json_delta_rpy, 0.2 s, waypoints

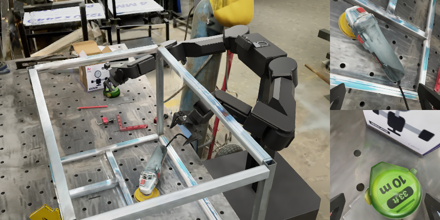R 651 -414 71, 35 -50 -79, -80 -60 2, 99. L 529 293 217, 60 -15 -78, 28 -88 39, 89. Camera 996 1425 1175, -28 -78 -56, -94 34 0

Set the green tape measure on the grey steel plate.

{"right": {"position": {"x": -4.6, "y": -8.2, "z": 2.6}, "rotation": {"roll": 0.3, "pitch": -1.2, "yaw": -5.4}, "grip": 1.00}, "left": {"position": {"x": -0.7, "y": -0.1, "z": -0.3}, "rotation": {"roll": 0.0, "pitch": 0.0, "yaw": -0.1}, "grip": 0.90}}
